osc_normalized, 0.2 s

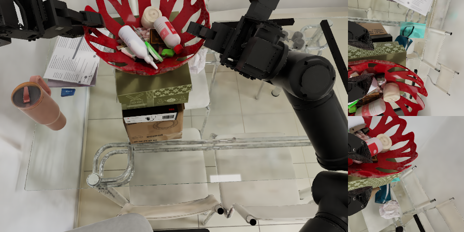R 616 -191 501, 72 29 -63, -10 -85 -51, 46. L 642 79 503, 48 -47 -74, -6 -86 51, 45. Camera 144 -103 1053, 40 -2 -92, -4 -100 0

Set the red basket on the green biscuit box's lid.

[-0.078, -0.074, 0.138, 0.001, -0.001, 0.001, 0.01, -0.037, 0.090, 0.148, 0.000, 0.000, 0.000, 0.00]
